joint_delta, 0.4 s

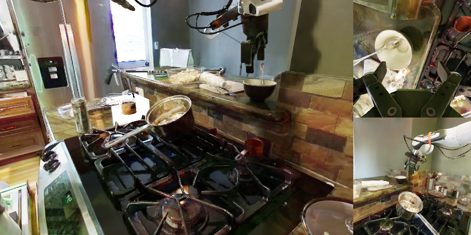R joints -8 27 -6 -74 13 118 57, 768 -125 301, 33 9 -94, -91 -26 -34, 88. Camera 176 -536 387, 53 77 -35, 82 -57 -2

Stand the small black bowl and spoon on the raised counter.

done
